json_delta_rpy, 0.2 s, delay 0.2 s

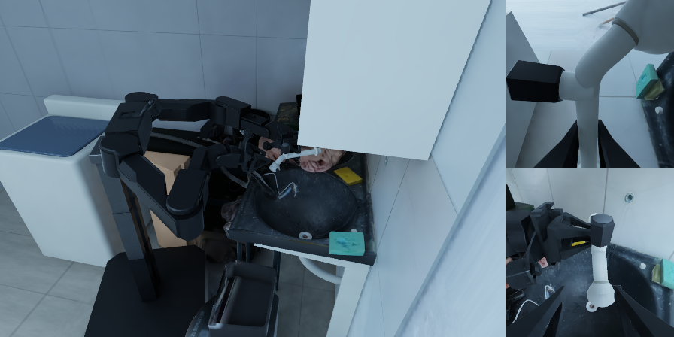R 488 -200 238, 96 15 -24, 16 -99 -1, 49. L 611 -192 237, 13 -99 0, 1 0 -100, 18. Camera 316 -1114 826, 11 82 -56, 99 -14 0

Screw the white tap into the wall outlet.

{"right": {"position": {"x": -0.2, "y": 0.1, "z": -0.8}, "grip": 0.50}, "left": {"grip": 0.00}}
